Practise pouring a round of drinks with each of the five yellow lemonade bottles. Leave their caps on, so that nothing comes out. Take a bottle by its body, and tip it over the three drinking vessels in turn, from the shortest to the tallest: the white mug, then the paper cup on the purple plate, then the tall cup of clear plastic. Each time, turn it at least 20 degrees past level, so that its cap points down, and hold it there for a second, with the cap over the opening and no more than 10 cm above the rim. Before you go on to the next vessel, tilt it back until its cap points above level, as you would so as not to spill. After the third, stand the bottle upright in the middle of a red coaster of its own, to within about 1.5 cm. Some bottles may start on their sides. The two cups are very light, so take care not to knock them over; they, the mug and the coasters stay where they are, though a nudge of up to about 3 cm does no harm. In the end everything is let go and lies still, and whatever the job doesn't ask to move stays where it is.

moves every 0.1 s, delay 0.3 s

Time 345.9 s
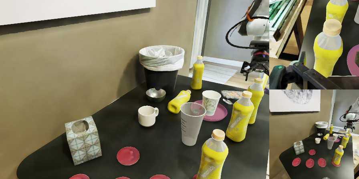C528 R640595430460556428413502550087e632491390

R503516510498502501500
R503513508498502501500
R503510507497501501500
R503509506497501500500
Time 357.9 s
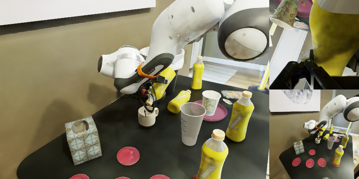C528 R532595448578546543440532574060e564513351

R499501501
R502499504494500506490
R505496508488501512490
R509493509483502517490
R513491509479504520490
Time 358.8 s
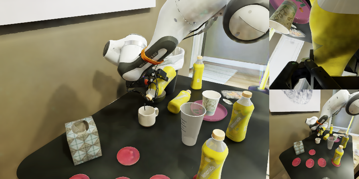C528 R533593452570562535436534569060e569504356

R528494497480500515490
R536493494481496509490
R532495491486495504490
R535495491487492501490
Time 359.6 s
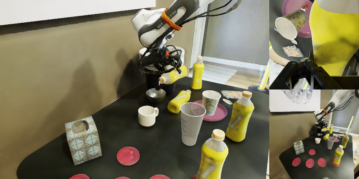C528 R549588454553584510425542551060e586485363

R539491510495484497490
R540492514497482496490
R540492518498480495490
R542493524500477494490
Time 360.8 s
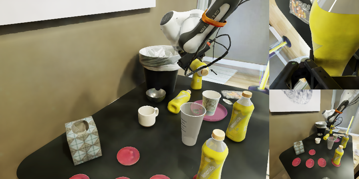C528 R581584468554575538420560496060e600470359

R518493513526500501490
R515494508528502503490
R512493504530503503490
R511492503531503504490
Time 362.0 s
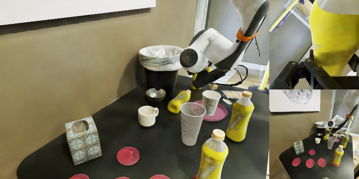C528 R590587468549541577420557520060e596469352

R505487518507502499490
R503490516506502499490
R500494512504501499490
R498498508
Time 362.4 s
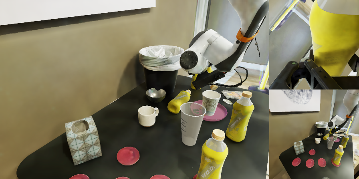C528 R591586469550539578421556523060e595469352

R498501503
hold
hold
hold
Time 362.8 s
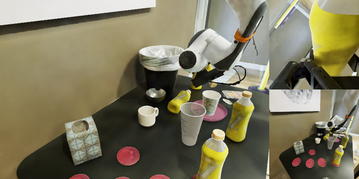C528 R592583472551535579421556526060e594470353

hold
hold
hold
hold
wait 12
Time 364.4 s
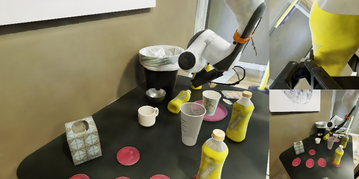C528 R591584473551534579421556526060e593471353

hold
hold
hold
hold
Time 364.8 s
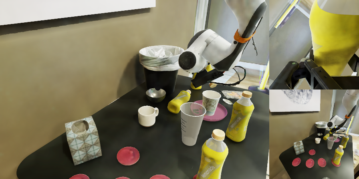C528 R592584472551535579421556526060e594470353

R498498503492500499490
R497496506484499499490
R495495505477500499490
R492493505474500500490
R488494500472499500490
R484496494472499500490
R481498487472499499490
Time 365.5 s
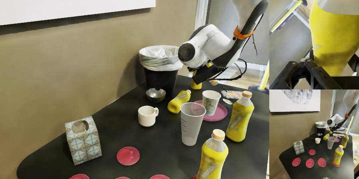C528 R592583472552545573423561517060e597469353

R479500481472499499490
R476497473477501502490
R474493467482505506490
R476492467487506507490
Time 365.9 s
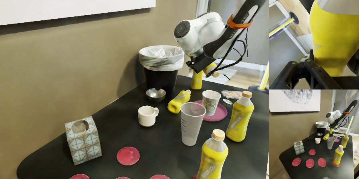C528 R589580470552563558424564499060e603465353

R476490464490509509490
R477489462492511511490
R478490461493513512490
R478491458496514512490
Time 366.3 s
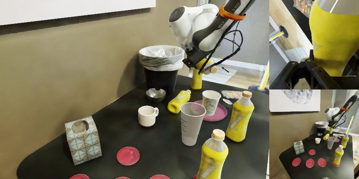C528 R582578461550575544420559489060e606463351

R477492455500514512490
R477493454503515512490
R476495451506515511490
R476496449509515511490
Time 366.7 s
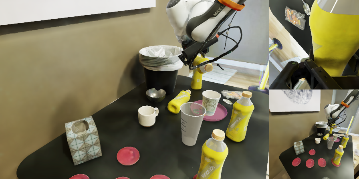C528 R575574451545582535413549495060e610459347

R478497452510514509490
R482497459516510505490
R485497467522506500490
R488498472526504497490
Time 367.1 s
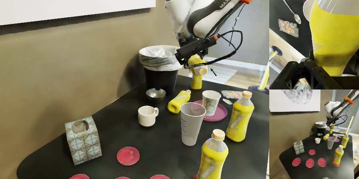C528 R567572439539585536408539507060e613456341

R490499475526504497490
R493500482520503498490
R495499486518503498490
R497498490517503498490
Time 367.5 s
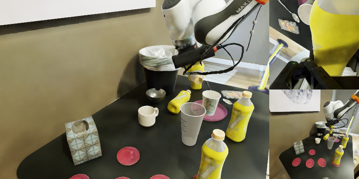C528 R562570429540577550408536518060e616454336

R497497491517503498490
R496499492515503499490
R495501492515502499490
R495502493516502498490
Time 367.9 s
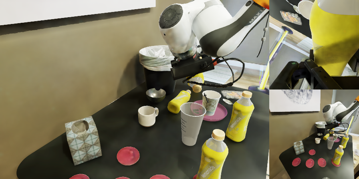C528 R561570425542566562410535525060e614454334

R495503493517502497490
R494505494515502497490
R494506496511502498490
R495506500507501499490
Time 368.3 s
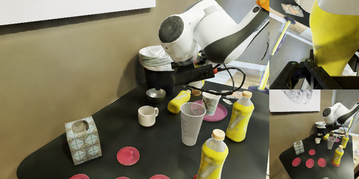C528 R561568422544556570410532530060e613454332

R496505502505501500490
R497503503504501500490
R497503502503502500490
R497504502
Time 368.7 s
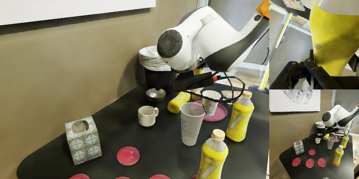C528 R560569420545549575411532533060e610455332

R496503502
R495502502
R496500502
R497499501
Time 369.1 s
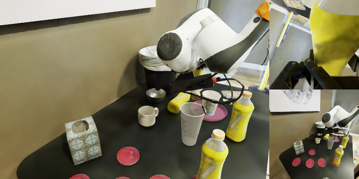C528 R560569420545548575411531534060e609455332

hold
hold
hold
R502500499
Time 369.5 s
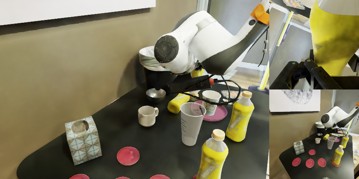C528 R559570421546547576411530535060e607456333

R502500499
R502500499
R502500499
R502500499
R502500499
R502500499
R502500499
R502500499
R502500499
R502500499
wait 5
R501498502492500502490
R501498504484500504490
R498498504477499506490
R496496504474499507490
R491495499473499507490
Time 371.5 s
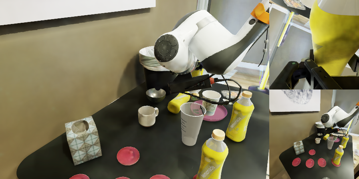C528 R560570421546549574412532534060e609456333

R487497494474499507490
R483499487474499508490
R480501483474499508490
R475499476479498507490
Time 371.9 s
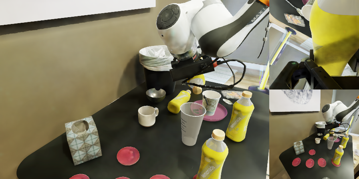C528 R561569420544568558410536526060e615453332

R471496472485496506490
R471496473490496504490
R468498469491495504490
R466500466490494504490
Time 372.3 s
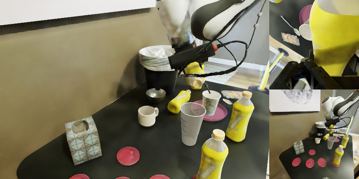C528 R557568413539583539408535517060e619453332

R464500464489494504490
R471500474491495503490
R471502475490495503490
R470505474488495503490
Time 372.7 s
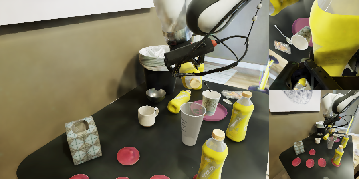C528 R549568403533589532406533507060e619452330

R466508470486495503490
R463512467484494503490
R462517466483494502490
R465519470484495501490
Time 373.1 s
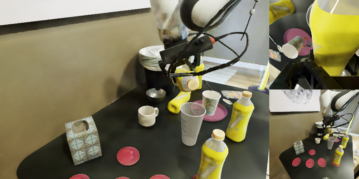C528 R542568393528593523404529497060e619452329

R467522470483496500490
R468525470481497499490
R471523474483498499490
R472525474482498498490
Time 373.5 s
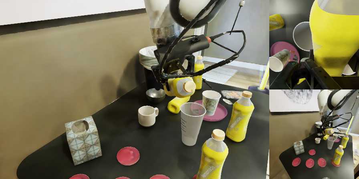C528 R534571382523597509404524486060e616453330

R473527472480498498490
R477524477482499498490
R478528476481500498490
R479531474479501497490
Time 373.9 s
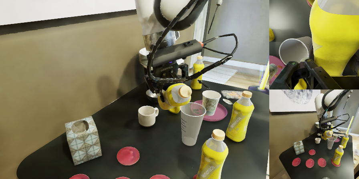C528 R528576371522597492405520477060e609455332

R482526480483501497490
R482530478481502497490
R482532475479502497490
R484527481482503497490
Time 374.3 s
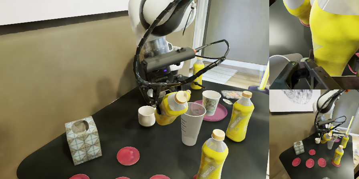C528 R524582362523594474405516472060e602459335

R485531480481503497490
R485535477479504496490
R487529482482504497490
R487534481481505496490
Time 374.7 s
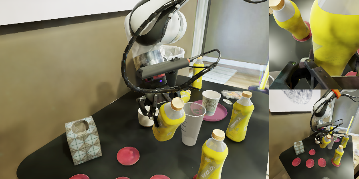C528 R521589354524587457406511469060e595464339

R487537478479506496490
R488531482482505496490
R489537482481506496490
R489538483481506497490
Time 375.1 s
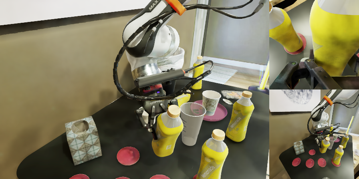C528 R520596347524578442405507469060e589470345

R490534486483506497490
R491534489484506497490
R492531492486506496490
R492527494488505496490
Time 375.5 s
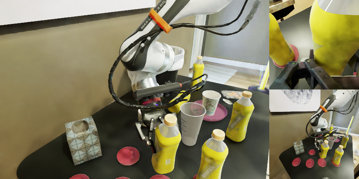C528 R518604340523566429404502471060e583478350

R493525496491504496490
R494523498493504497490
R494521499494503497490
R495516500496503497490
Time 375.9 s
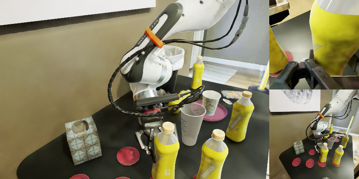C528 R518611338521557421403500474060e579486356

R496516500497503496490
R496516500497503496490
R497515499497503496490
R497516499497503496490
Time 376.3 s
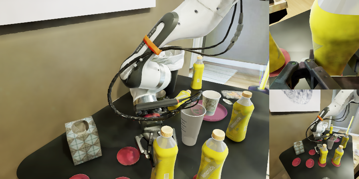C528 R517615337520554419403499475060e578490358

R498516500498503496490
R498515500498503497490
R498513500498502497490
R497512500498503497490
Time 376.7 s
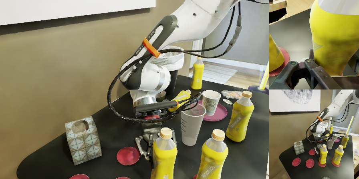C528 R517616337520554418403499475060e577492358

R497511500498503497490
R497511500498503496490
R498511500498503496490
R498510500498502496490
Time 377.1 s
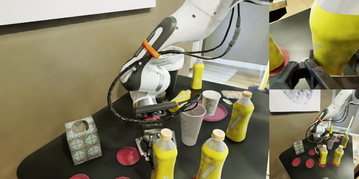C528 R517617337520554418403498475060e577493358

R499507500499502497490
R498503500500502497490
hold
hold
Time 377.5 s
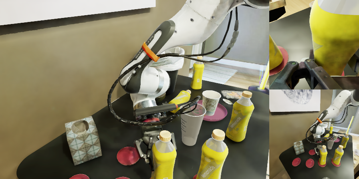C528 R517619337520552417403499476060e576495359

hold
hold
hold
R501500500501499501527
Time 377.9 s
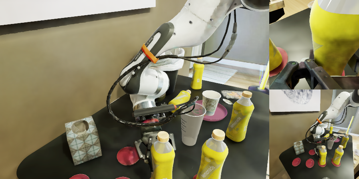C528 R516620337520551416402501478060e576496360

R501499501501499501527
R501499501501499501527
R501499502501499500521
R498483517501499500512
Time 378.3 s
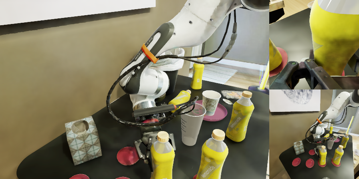C528 R516620337520551416402501478063e576496360

R495467532
R499456542500500499500
R506451547500501499500
R525449545498505496500
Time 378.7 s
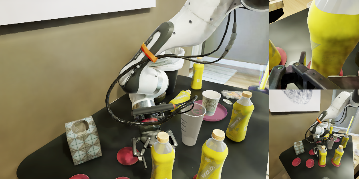C528 R514618338519551416402501478088e576496360

R540449541497509494500
R555451535496513492500
R564452529495516491500
R563458520495516492500
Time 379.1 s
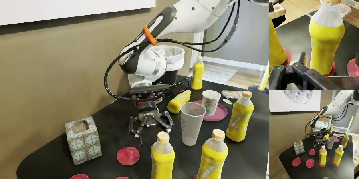C528 R514604350516549414402501482088e581492363

R558463513496516493500
R553468508497515494500
R539476501498511496500
R538478501498511496500
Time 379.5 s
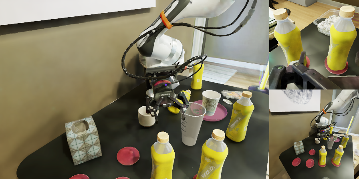C528 R529592362508544410400509496088e590483366

R539478502498512496500
R544477506498514495500
R537480505499512497500
R539480506500513497500
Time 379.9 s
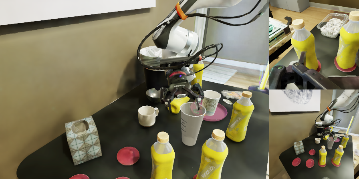C528 R540586366499541409401513507088e598476365

R540480507500513497500
R544480508500515496500
R536483505500512497500
R538484506500513498500
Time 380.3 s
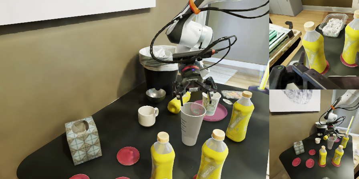C528 R550582370491540409403518518088e605471363

R540486506501513498500
R545487509501514497500
R537489506502511498500
R539491507503512498500
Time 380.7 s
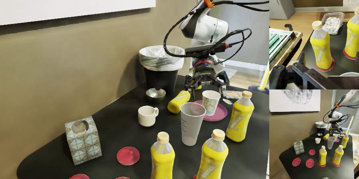C528 R560578374481541411407521529088e611466361

R541494508503512498500
R546496510504513497500
R539498507504510498500
R541502509506510498500
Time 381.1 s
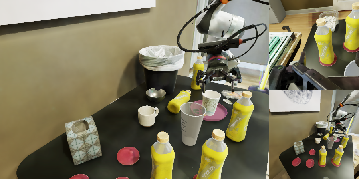C528 R570576379471541414411522541088e617463360

R542506510507510498500
R547509512508510499500
R539507507506508500500
R540511508507508501500
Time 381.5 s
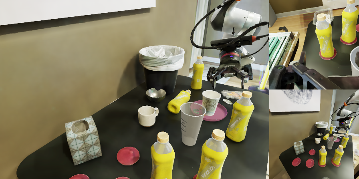C528 R580575384461543418418523552088e623461358

R540515509508509501500
R543519512509509501500
R536515507507507501500
R535519508507507502500
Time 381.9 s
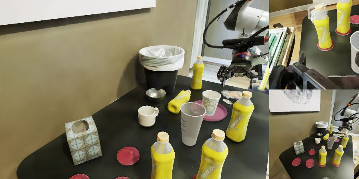C528 R590578389453546425424522561088e627460358

R535524510507508502500
R537531512508509503500
R530527509507507503500
R527530510507508504500
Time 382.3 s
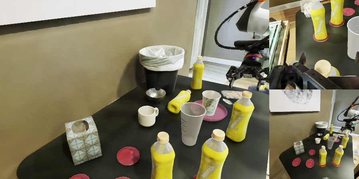C528 R600582393445550433430518570088e630460359

R526534511507508504500
R526537513507509504500
R523532510506507504500
R520531509506506504500
